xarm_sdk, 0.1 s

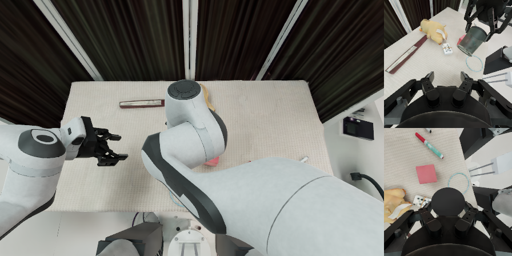R 366 45 174, -19 1 -98, -94 29 18, 83. L 379 266 168, 21 -61 -76, -84 -51 17, 73. Camera 207 16 848, 36 1 -93, 6 -100 2
right.set_servo_cartesian([366.0, 45.4, 173.6, 169.5, -2.3, -107.0])
right.set_gripper_position(825)
left.set_servo_cartesian([379.0, 266.3, 168.0, 167.1, -38.6, -51.0])
left.set_gripper_position(727)

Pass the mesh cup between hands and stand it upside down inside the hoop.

right.set_servo_cartesian([349.9, 47.4, 159.3, 169.3, -14.4, -114.0])
right.set_gripper_position(704)
left.set_servo_cartesian([369.6, 278.5, 172.7, 171.7, -25.9, -49.4])
left.set_gripper_position(850)
